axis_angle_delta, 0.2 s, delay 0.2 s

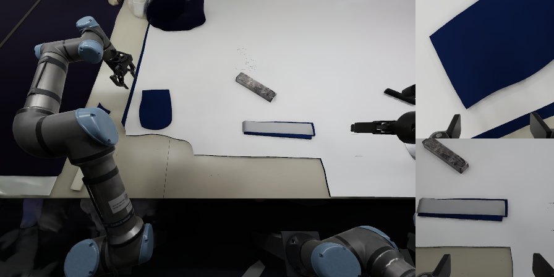R 374 -465 415, 47 -2 -88, -2 -100 2, 88. L 794 429 138, -8 -20 -98, -91 40 -1, 78. Camera 121 1 875, 42 1 -91, 1 -100 -1

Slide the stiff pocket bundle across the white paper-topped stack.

left position: 2.2 -2.8 -5.8; rotation: -0.04 0.10 -0.99 10.4; gripper: 7.8
